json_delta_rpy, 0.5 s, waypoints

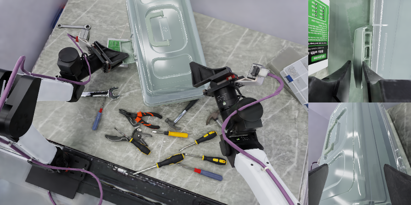R 422 -54 206, 85 52 -10, 29 -60 -75, 89. L 428 217 91, 84 -50 -21, 12 -20 97, 17. Camera 160 16 763, 20 6 -98, 33 -95 1

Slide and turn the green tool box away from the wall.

{"right": {"position": {"x": -42.5, "y": 10.9, "z": 4.6}, "rotation": {"roll": 1.4, "pitch": 0.2, "yaw": -14.0}}, "left": {"position": {"x": 34.9, "y": -21.6, "z": 2.9}, "rotation": {"roll": -1.1, "pitch": 0.4, "yaw": -18.7}, "grip": 0.00}}
